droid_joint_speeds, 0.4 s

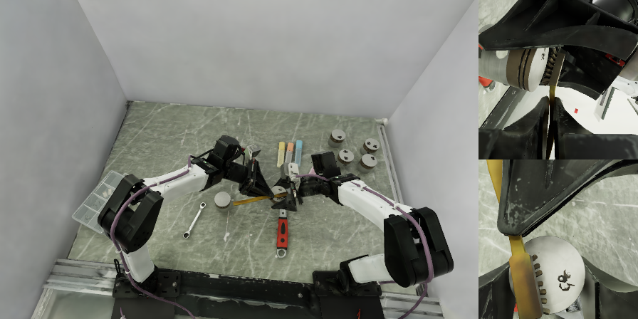R joints 16 83 42 -16 -64 -55, 244 -90 109, -1 94 -35, 100 2 1, 55. L joints -37 104 65 -1 56 -62, 232 -69 163, -16 -92 -35, 5 -36 93, 6. Camera -109 26 901, 53 0 -85, -1 -100 0

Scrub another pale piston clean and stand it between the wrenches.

[0.00, 0.00, 0.00, 0.00, 0.00, 0.00, 0.84, 0.10, 0.35, 0.20, 0.07, 0.20, -0.14, 1.00]
